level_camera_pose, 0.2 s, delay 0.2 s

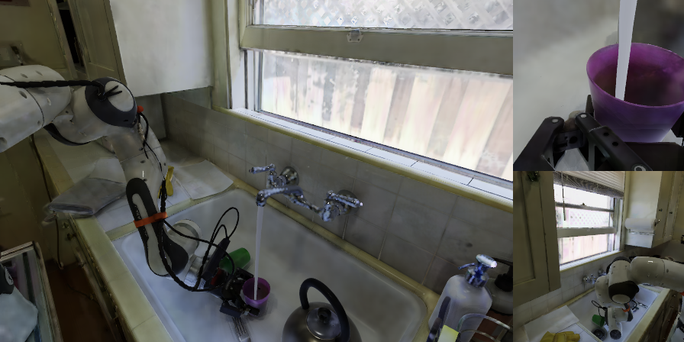R 17 688 511, 93 30 -24, -25 -1 -97, 67. Camera 547, 0 47 89, 100 -1 0
R504672378593530476475499403067

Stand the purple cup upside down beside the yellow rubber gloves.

R502666379589535472471498404027
